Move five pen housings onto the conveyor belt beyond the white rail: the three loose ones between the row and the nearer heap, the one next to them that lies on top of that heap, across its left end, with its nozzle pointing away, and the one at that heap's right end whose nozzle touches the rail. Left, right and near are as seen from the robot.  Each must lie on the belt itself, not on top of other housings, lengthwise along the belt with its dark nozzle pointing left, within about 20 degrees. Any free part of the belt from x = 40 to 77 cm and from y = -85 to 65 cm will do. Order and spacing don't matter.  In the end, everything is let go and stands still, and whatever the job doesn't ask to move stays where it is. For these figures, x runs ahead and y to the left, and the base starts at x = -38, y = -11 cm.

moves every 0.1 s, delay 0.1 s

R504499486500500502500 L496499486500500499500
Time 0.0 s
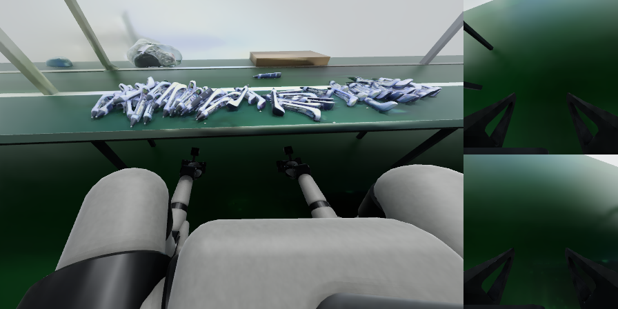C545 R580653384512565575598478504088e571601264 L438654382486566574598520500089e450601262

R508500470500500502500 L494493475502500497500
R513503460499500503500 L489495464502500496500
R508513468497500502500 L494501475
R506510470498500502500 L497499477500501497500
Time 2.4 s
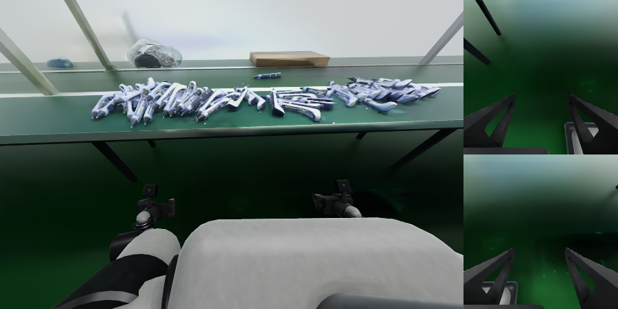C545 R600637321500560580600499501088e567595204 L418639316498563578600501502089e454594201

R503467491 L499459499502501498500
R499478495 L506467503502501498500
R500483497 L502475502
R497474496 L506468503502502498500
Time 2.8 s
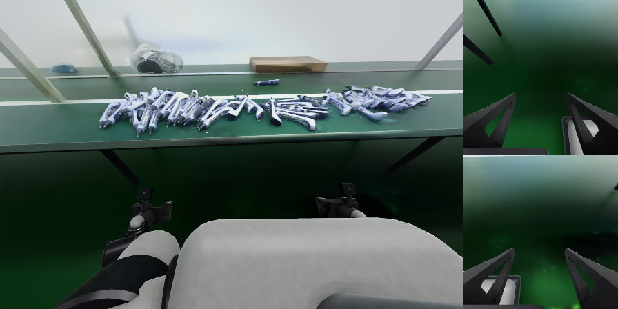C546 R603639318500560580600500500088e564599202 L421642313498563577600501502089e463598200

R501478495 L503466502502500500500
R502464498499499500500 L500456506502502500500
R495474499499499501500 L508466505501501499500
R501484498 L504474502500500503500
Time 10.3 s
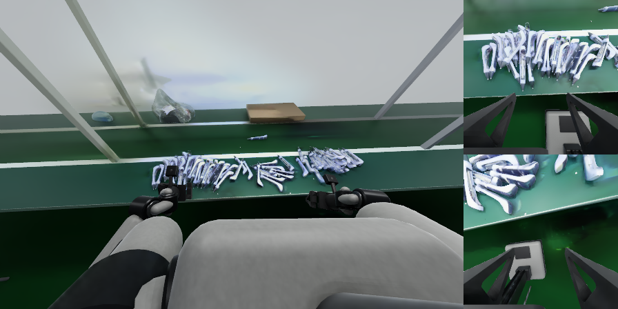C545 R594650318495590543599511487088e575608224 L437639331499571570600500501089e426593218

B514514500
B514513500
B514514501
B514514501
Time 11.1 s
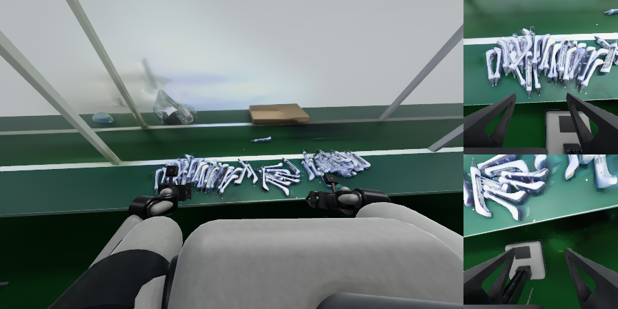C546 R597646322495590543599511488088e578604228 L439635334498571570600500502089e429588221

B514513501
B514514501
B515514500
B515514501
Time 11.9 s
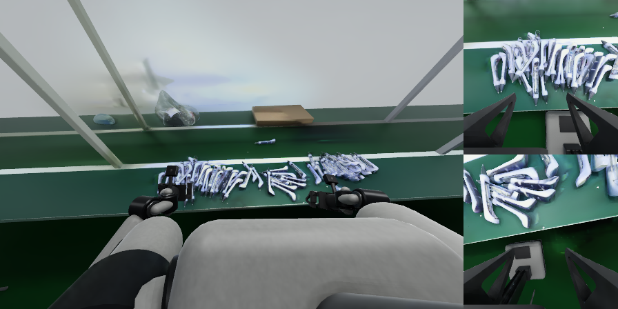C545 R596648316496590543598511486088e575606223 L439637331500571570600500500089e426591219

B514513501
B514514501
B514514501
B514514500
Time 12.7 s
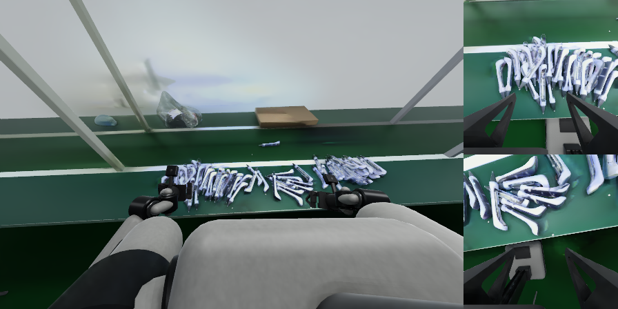C546 R597647318495590543599511488088e578605224 L440636331498571570600500502089e429590218

B515514501
B515514501
B515514501
B514514501
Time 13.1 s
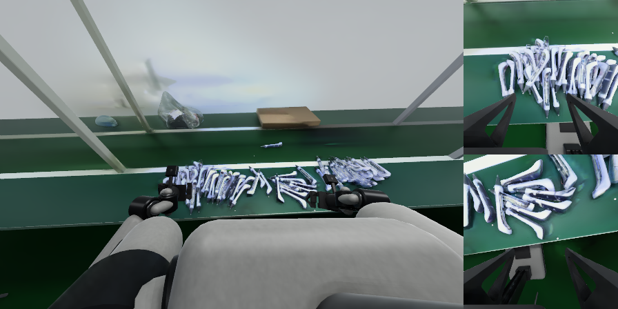C545 R595645322495590543599511488088e577603228 L438633333498571570600500503089e428587220

B514513501
B514513501
B514513501
B514513501
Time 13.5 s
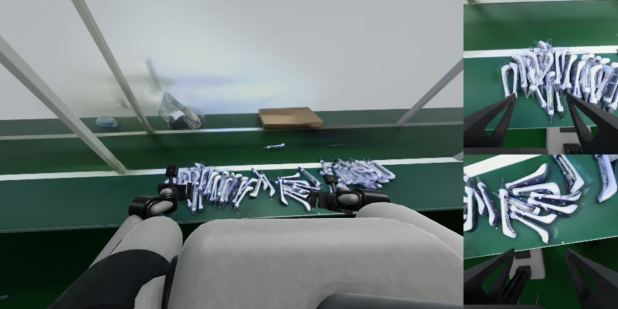C545 R598647318495590543599511487088e578605224 L441635331499571570600500502089e429589218

B514514501
B514514500
B514514500
B515514501
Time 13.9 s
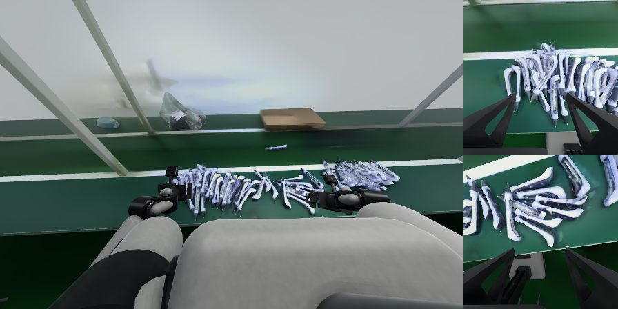C545 R602647315495590543599511488088e583605221 L444636327498571570600500502089e434589214

B515513501
B515513501
B514513501
B514513501
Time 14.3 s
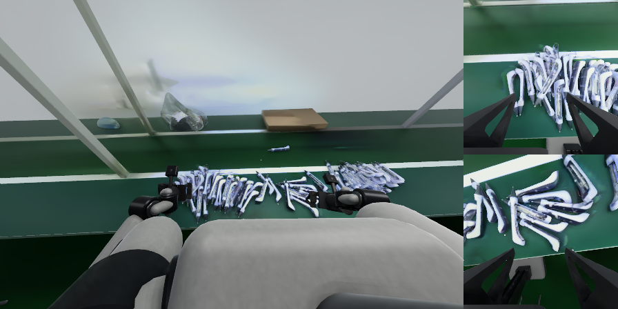C545 R596649320495590543599511487088e577607226 L439637333499571570600500501089e428591220

B514514501
B514514500
B514514500
B514514501
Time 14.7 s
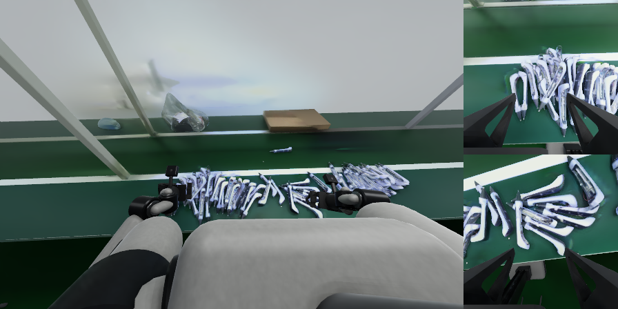C544 R599645320495590543599511488088e580603226 L441633331498571570600500503089e431587218

B514513501
B514513501
B514513501
B514513501
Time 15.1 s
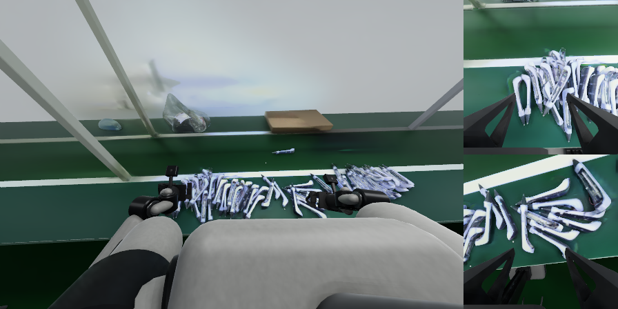C545 R593646321495590543599511487088e574604228 L436635334499571570600500502089e425589221

B514514501
B515514501
B515514501
B515514501
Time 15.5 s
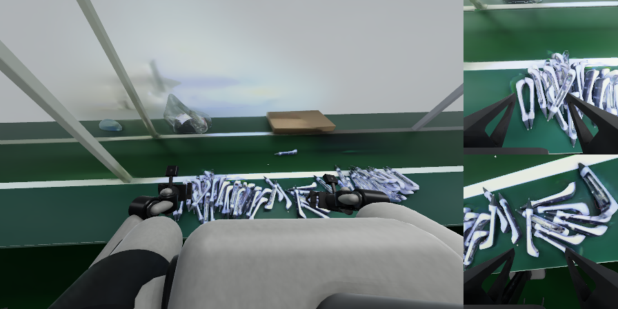C545 R598646320495590543599511487088e579604226 L441635333499571570600500502089e430589220

B514513501
B514513501
B514513501
B514513500
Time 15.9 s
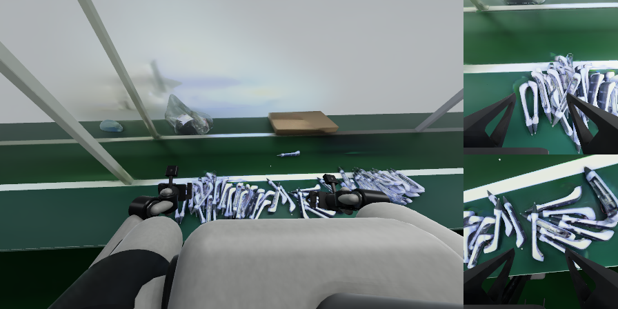C545 R595648318495590543599511487088e575606224 L438637331499571570600500501089e426591218

B514514500
B514514501
B514514501
B514514501
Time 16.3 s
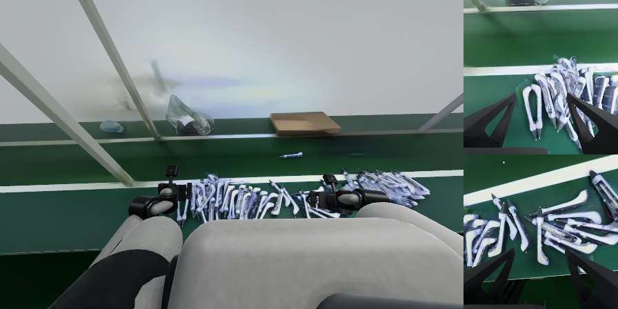C546 R597646314495590543598511487088e577603220 L440634328499571570600500501089e428588215

B515513501
B515513501
B515513501
B514513501
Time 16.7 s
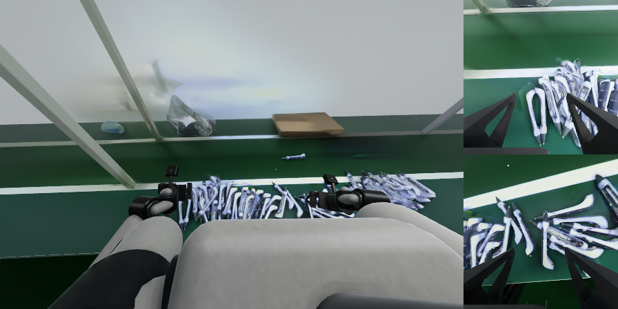C545 R598648319495590543599511488088e579606225 L441636331499571570600500502089e430590218

B514514501
B514514501
B514514500
B514514501
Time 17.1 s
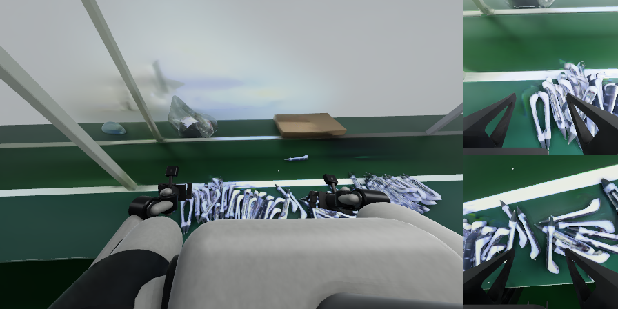C546 R596649319495590543599511487088e577607225 L439638332499571570600500501089e428592219

B514513501
B514513501
B514513501
B514513501
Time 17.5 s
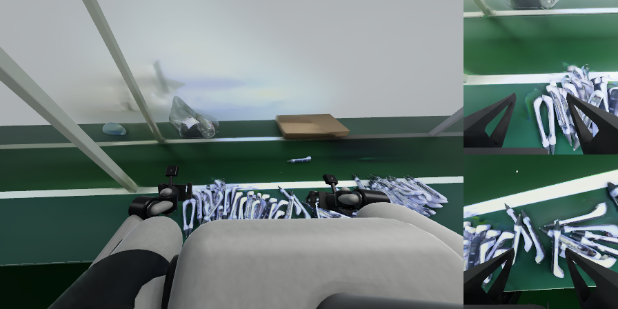C546 R598648317495590543599511487088e578606224 L440637330499571570600500501089e429591217

B514514501
B514514500
B514514500
B515513501
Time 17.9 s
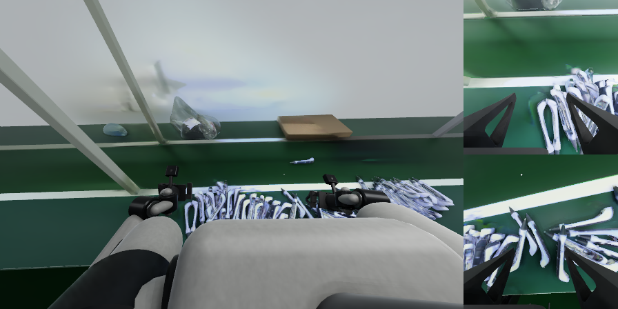C545 R597646319495590543598511487088e578604226 L440635333499571570600500501089e429589220

B515513501
B515513501
B514513501
B514514501
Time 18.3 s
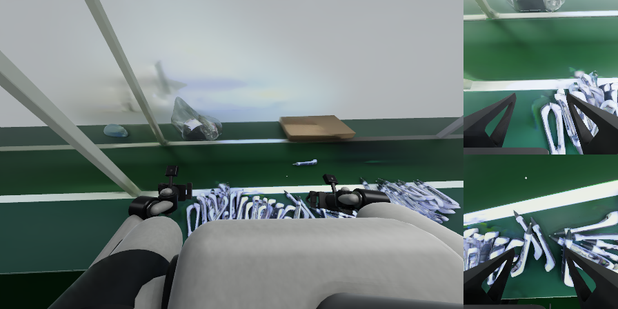C546 R597648318495590543599511488088e578606224 L440636330498571570600500502089e429590217

B514514501
B514514501
B514514501
B514513501
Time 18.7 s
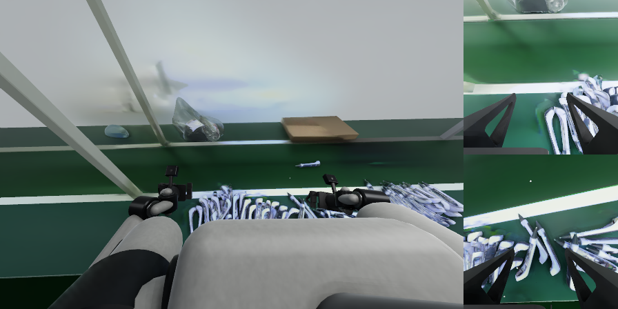C546 R596648317495590543599511487088e577606223 L439636330499571570600500501089e428590217

B514513501
B511510500
B507506500
B504503500
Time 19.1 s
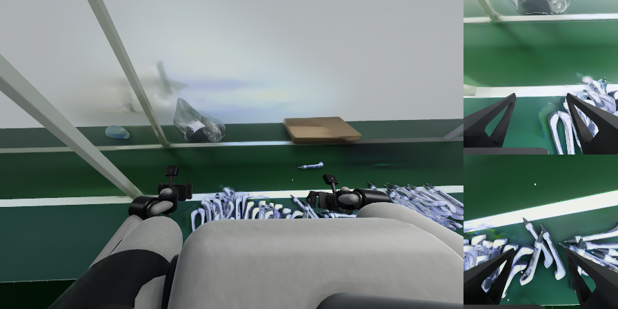C545 R596650317495590543599511487088e577607223 L438638330499571570600500502089e428592216

hold
hold
hold
R495507490499505501478
R490516480497510503478
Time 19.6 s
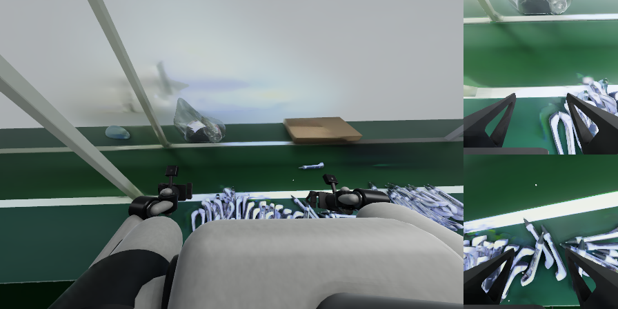C546 R597648316496590543598511485080e574606222 L440636330499571570600500501089e428590217

R486521473496512505465
R488517476497510504479
R491512481498508503488
R494508489498505502500e493498492
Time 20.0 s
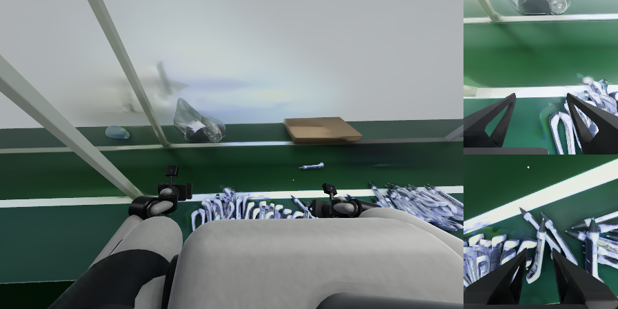C546 R593654308497592540595515472043e565608219 L440636330499571570600500501089e428590217

R497506491499504501500e497497494
R497506492499503501500
R497507489498504501500
R496505492499504501500
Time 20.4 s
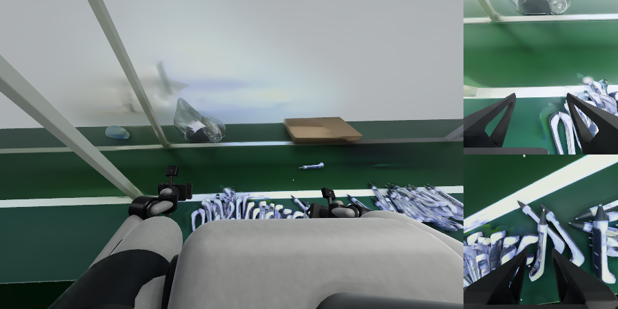C546 R591657305497592539593517467043e562608217 L440636330499571570600500501089e428590217

R498505492499504501500
R498505492499503501500
R498504493499503501500
R498504493
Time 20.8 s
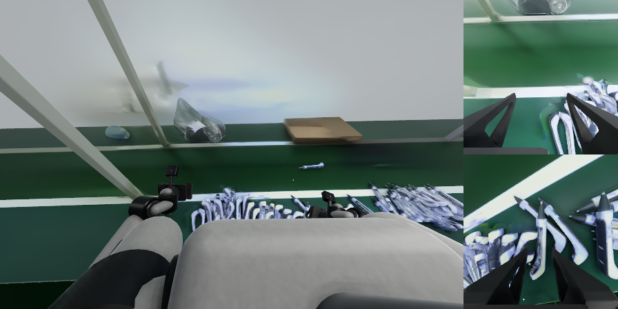C546 R590659302497593538591518463043e558608216 L440636330499571570600500501089e428590217

R499503495
R500501497
hold
hold
